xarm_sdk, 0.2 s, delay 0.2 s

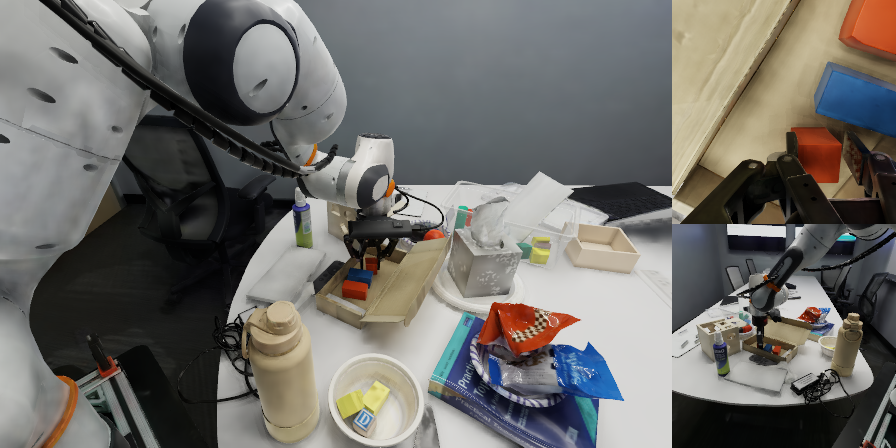R 639 95 32, -2 -1 -100, -73 68 1, 39. Camera 113 -340 587, 58 62 -53, 72 -70 -3
arm.set_servo_cartesian([639.5, 94.9, 31.7, 179.5, -1.1, -132.8])
arm.set_gripper_position(375)

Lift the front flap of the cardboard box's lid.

arm.set_servo_cartesian([640.3, 92.7, 41.3, 179.7, -1.2, -132.9])
arm.set_gripper_position(370)
